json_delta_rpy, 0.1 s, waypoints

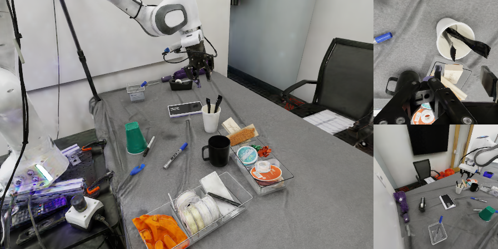R 658 -13 253, 16 -14 -98, 97 20 14, 52. Camera 248 -729 617, 33 75 -57, 89 -44 -6

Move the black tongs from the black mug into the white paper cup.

{"arm": {"position": {"x": -2.5, "y": -3.8, "z": -7.2}, "rotation": {"roll": -1.7, "pitch": -0.4, "yaw": 0.1}, "grip": 0.62}}
